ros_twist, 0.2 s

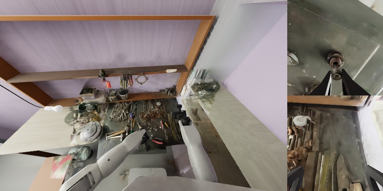R 601 -284 200, 79 -8 -61, 1 -99 14, 89. L 370 63 50, 0 -1 -100, -48 88 0, 15. Base. Camera 155 61 924, 69 0 -73, 0 -100 0

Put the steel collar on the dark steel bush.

right_twist: {linear: {x: 0.000, y: 0.000, z: 0.000}, angular: {x: 0.00, y: 0.00, z: 0.00}}
right_gripper: {position: 0.089}
left_twist: {linear: {x: 0.005, y: -0.013, z: -0.022}, angular: {x: -0.03, y: -0.03, z: -0.01}}
left_gripper: {position: 0.010}
cmd_vel: {linear: {x: 0.000, y: 0.000}, angular: {z: 0.00}}
